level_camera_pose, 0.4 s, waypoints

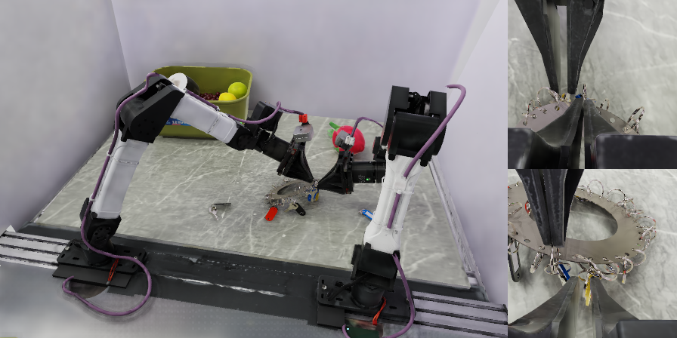R 186 634 730, -92 25 29, 30 0 95, 9. L 150 605 723, 90 35 -27, -29 -1 -96, 2. Camera 705, 0 62 78, 100 0 0
R547658432408525529530500595009 L538651431590535473471499404002

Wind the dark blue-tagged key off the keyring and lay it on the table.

R547659429408525529530500595013 L537651431590536474472499404000
